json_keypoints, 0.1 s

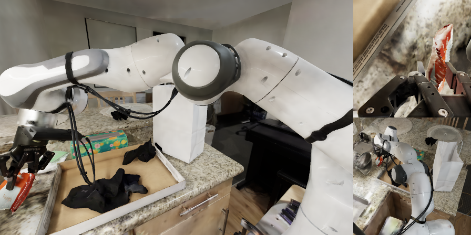R 558 585 77, -22 35 -91, -54 73 42, 33. Camera 21 425 401, 76 -57 -30, -59 -81 4
{"arm": {"points": [584.8, 543.1, 185.7, 572.2, 566.0, 65.6, 543.8, 604.9, 87.7]}}

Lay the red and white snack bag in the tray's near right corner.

{"arm": {"points": [566.5, 510.2, 239.7, 550.3, 531.3, 119.8, 520.5, 568.3, 141.8]}}
